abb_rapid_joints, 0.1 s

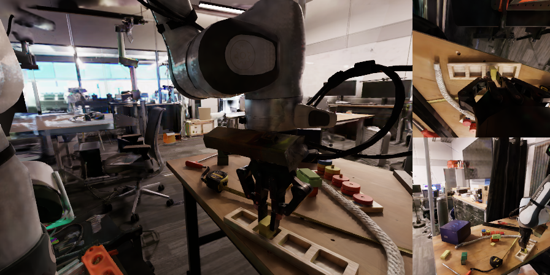R joints -12 -5 -8 -160 -2 155 -20, 364 -124 32, 0 1 -100, -4 100 1, 15. Camera 71 -308 258, 62 75 -21, 77 -64 -3
MoveAbsJ [-11.6,-4.8,-7.6,-159.5,-2.1,155.2,-20.1], vmax, fine, tool0;
g_MoveTo 15.5;

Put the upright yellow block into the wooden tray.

MoveAbsJ [-11.5,-4.8,-7.8,-159.5,-2.1,155.2,-20.1], vmax, fine, tool0;
g_MoveTo 0.2;
